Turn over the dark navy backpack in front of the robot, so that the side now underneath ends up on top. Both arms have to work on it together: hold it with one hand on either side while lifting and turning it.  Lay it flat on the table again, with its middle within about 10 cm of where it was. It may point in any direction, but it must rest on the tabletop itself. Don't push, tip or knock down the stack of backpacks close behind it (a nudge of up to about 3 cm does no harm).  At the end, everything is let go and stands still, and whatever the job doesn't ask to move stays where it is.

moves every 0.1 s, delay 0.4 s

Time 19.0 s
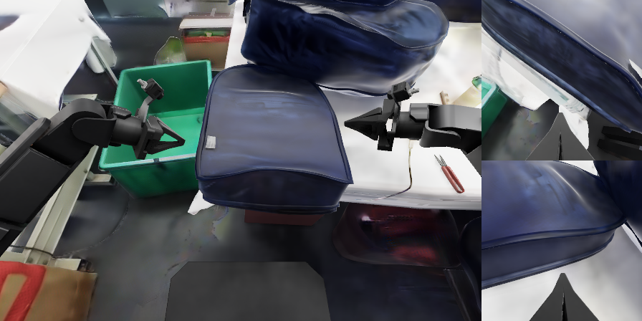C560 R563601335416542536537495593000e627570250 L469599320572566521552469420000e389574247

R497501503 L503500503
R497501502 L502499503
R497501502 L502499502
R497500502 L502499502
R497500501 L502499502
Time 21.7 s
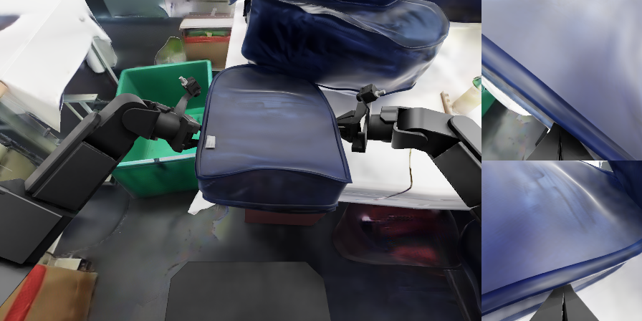C560 R551604336418544538542499591000e622576250 L484603324570570517555464425000e400581256

R477488462501498504500 L520487501502510495500
R476487460502498504500 L520487502502511495500
R475486460502499504500 L522486502502512495500e507491523
R475485460502500503500 L524487503502512495500e508490525
R473485460503499504500 L523488501502513496500
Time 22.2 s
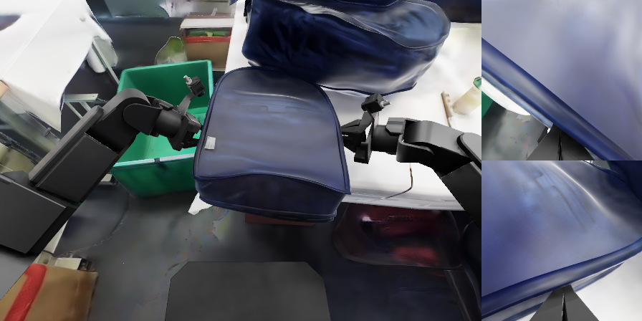C560 R552604329422545545550500587000e624577241 L484603324570570509547463420000e401580260

R469484462503498505500 L522490502501512496500
R469484469503500505500 L523492505501512495500
R468484474503501505500 L525492507501513495500e515488529
R465485474503501506500 L524494508501513495500e515485531
R464486473503500506500 L525495506501513496500
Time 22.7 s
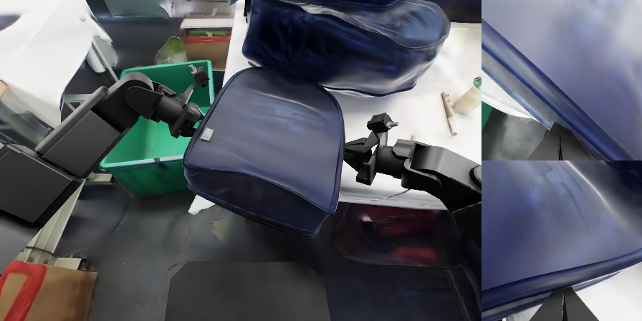C560 R552604317429546554560499580000e624579226 L485601328571570498534463413000e402573270

R464486473502501507500 L527497505500512496500
R466488476502501506500 L531498503500513495500
R466489477502501506500 L532498503500513495500e525486529
R467490478502500506500 L533497500500512495500e524485528
R466491478501499506500 L532498497500513496500
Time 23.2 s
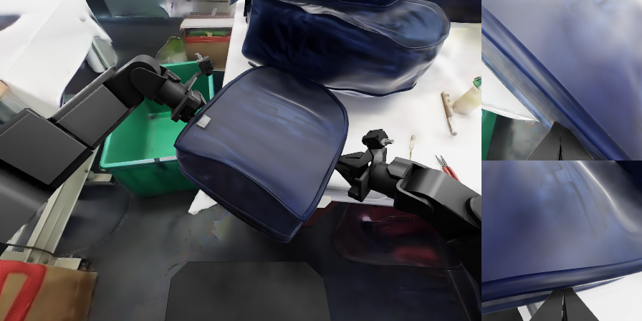C560 R548604311438546564571497571000e620583216 L485601336570570487520463409000e406566282

R470492482501499505500 L534497494500511494500
R471494484501498505500 L532501493500510496500
R478494481501496506500 L525499492500509496500e517493514
R485493478500495506500 L521497495500508495500e514490514
R492493475499495504500 L514497496500507496500
